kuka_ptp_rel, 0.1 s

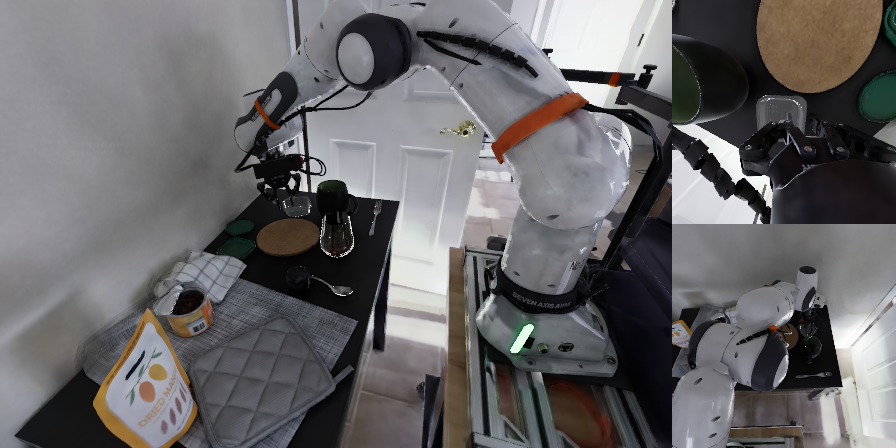R joints -20 50 -7 -80 0 126 33, 631 -321 37, -12 -5 -99, 85 52 -12, 34. Camera 182 498 547, 27 -80 -54, -95 -30 -3

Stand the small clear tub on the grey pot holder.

PTP_REL {A1 -0.01, A2 -0.02, A3 0.00, A4 0.01, A5 -0.01, A6 -0.05, A7 0.01}
